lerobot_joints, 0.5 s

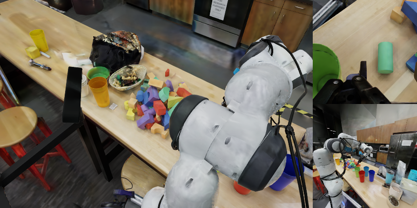R joints -5 -2 -11 -114 27 81 37, 424 9 196, -36 57 -74, 84 54 1, 59. Camera -196 -18 871, 61 31 -73, 44 -90 -1
{"j1.pos": -5.1, "j2.pos": -1.6, "j3.pos": -11.0, "j4.pos": -114.2, "j5.pos": 27.2, "j6.pos": 80.6, "j7.pos": 37.0, "grip.pos": 67}

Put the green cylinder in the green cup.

{"j1.pos": -6.5, "j2.pos": 12.4, "j3.pos": -11.1, "j4.pos": -114.6, "j5.pos": 34.8, "j6.pos": 83.1, "j7.pos": 31.1, "grip.pos": 68}
